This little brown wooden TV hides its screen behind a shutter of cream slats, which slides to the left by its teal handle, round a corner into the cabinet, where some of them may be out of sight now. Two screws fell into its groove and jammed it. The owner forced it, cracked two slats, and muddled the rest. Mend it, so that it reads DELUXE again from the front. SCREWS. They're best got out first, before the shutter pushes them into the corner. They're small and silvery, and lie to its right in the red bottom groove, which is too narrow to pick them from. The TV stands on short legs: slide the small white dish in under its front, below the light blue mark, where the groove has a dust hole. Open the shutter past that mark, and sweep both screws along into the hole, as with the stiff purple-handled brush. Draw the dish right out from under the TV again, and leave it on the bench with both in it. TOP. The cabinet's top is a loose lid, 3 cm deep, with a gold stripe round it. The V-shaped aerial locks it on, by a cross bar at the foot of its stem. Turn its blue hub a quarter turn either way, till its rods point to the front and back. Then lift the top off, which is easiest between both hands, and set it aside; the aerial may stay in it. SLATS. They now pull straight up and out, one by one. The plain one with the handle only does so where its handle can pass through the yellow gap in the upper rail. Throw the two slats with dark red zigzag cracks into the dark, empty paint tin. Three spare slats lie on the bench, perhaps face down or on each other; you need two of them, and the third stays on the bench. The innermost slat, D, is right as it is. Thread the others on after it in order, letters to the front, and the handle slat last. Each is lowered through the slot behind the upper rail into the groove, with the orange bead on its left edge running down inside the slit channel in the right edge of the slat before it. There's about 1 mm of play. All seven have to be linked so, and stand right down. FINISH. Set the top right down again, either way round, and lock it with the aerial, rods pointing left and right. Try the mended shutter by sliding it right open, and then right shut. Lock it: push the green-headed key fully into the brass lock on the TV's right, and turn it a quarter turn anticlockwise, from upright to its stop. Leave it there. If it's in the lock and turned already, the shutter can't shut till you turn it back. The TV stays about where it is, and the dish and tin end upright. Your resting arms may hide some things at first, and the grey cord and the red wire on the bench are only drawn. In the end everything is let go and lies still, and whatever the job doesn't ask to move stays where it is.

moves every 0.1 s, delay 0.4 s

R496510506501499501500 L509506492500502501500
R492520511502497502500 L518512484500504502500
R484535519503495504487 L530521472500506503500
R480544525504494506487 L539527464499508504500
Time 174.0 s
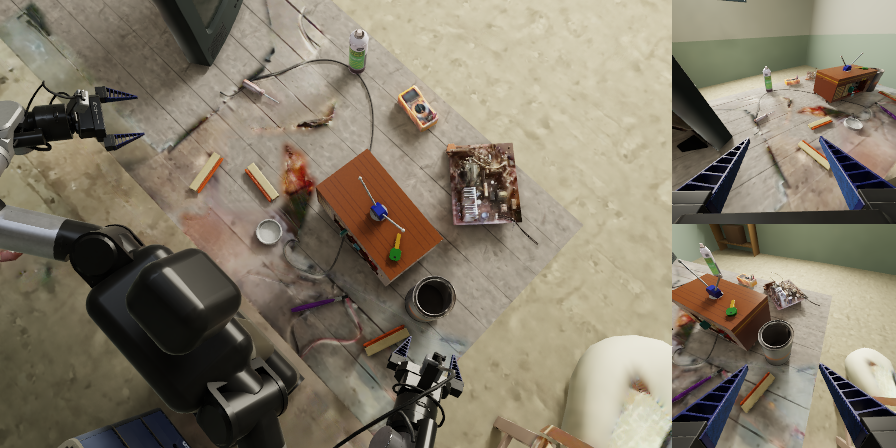C577 R551803249533557575592497462104e479774157 L371803394593526524525501403103e310752318

R473546529503494507484 L544529459499509504500
R470542529503496507490 L545530459499510504500
R462534532496506511489 L545530458499510504500
R457529533488515514493 L546529458499510504500
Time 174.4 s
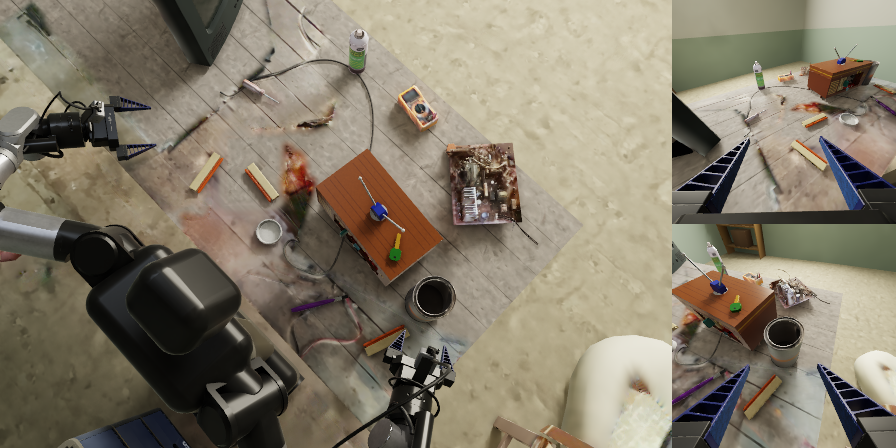C577 R547813254527556578594502466095e479777158 L380810386594530518519502402103e310752317

R446524538485517514490e545487522 L546528458499510504500
R437524543483521516493e561505543 L546528458499510504500
R432522545482525517490e574521568 L545529458499510504500
R431519545480528516493e577540597 L545529458500510504500
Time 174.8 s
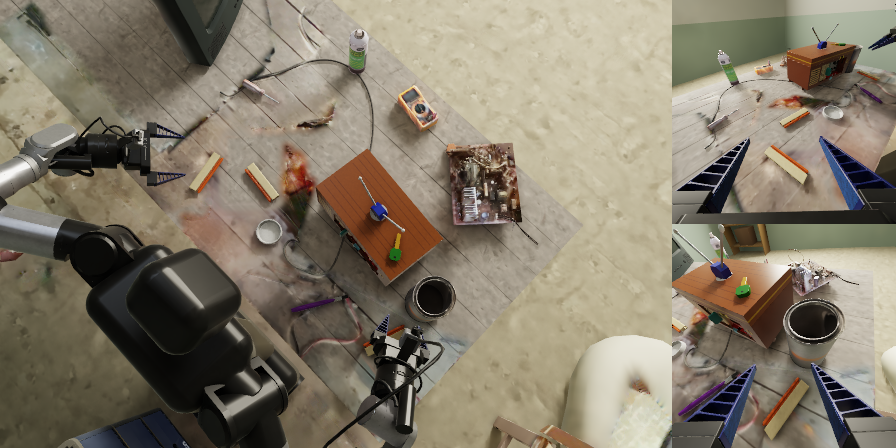C577 R537829265522560577592514463079e483779161 L398823370593536506506502400103e311753320

R430517536479531514489e568551617 L545528458500510504500
R429514528478532511492e553551633 L545528457499510504500
R427512513478530506488e534543634 L542525461499509503500
R428511499479528503491e530505628 L539524464500509503500
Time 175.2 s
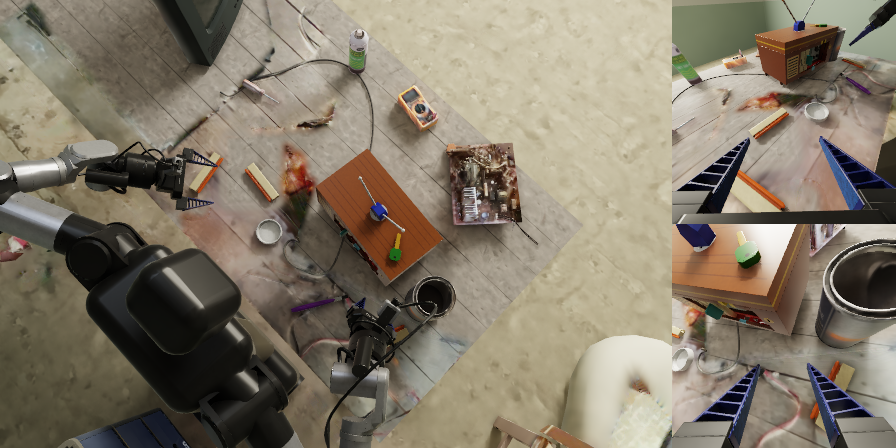C577 R519839275519577561580524445067e497781172 L416835354590543494492502400103e315757330

R434511489481523502488e525473610 L529517473500507503500
R442512479481521501492e514465595 L521510481500505501500
R459511479485517500493e504473572 L511505490
R473508484489511499500e498484547 L504502497
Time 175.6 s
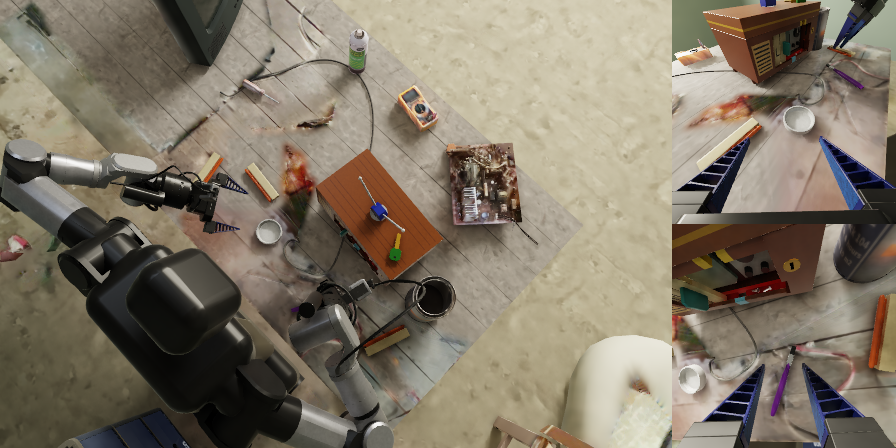C577 R495846281520592533550519415053e512795205 L434848338586548483480500402103e324767344

R490504494495503499500
hold
hold
hold
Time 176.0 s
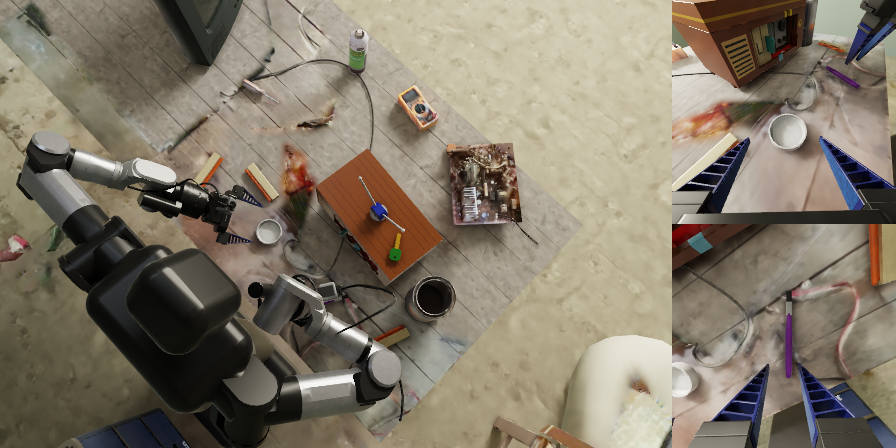C577 R475850276521597508525502403042e516789235 L441851331584550477474500403103e331772350

hold
R502510499500500500494 L505508497500500500492
R502520498500500500494 L510515493500500500492
R501525495499501500493 L511518492500500500494
R501525495e503494497 L510518494
R502522497e505488501 L509517496
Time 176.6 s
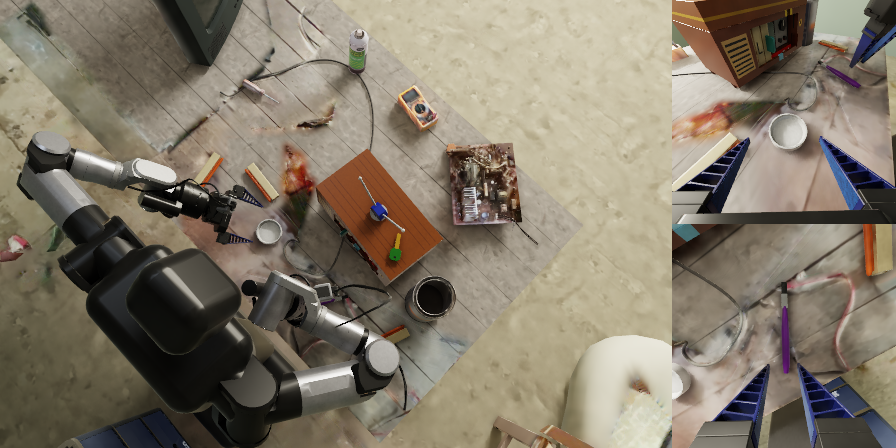C577 R474851275522597506524500403040e516788239 L441852331584550478474500403102e331773350

R505517499 L508515498
R502509499500500500468 L504508499500500500466
R500503499500500500468 L501502500500500500466
R499501499500500500481 L500500500500500500480
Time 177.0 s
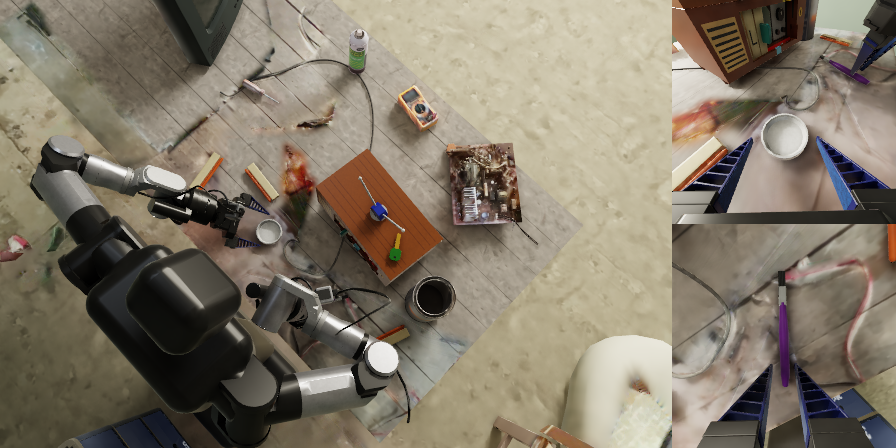C577 R474861274522598505523500403033e516789237 L445859328584550478474500403094e335781351

R499500499500500500488 L500500500500500500488
R499501500500500501488 L500500500500500500488
R499501500500500501488 L500500500500500500488
R499488499 L508495498
